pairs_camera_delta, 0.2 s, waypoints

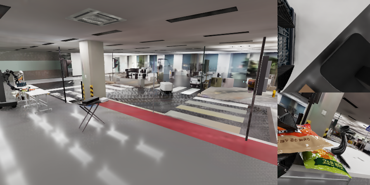R -4433 -111 5428, 96 5 28, 2 97 -22, 47. L -5089 -347 5968, 8 100 5, -99 8 -7, 79. Camera 1100, 0 -98 -22

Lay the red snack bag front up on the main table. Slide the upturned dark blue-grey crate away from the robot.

R: position x=+5 y=-34 z=-15 rotation rx=+0.8 ry=+1.0 rz=-4.5 grip=-5 | L: position x=-3 y=-12 z=+52 rotation rx=+0.7 ry=-0.8 rz=-0.2 grip=+1
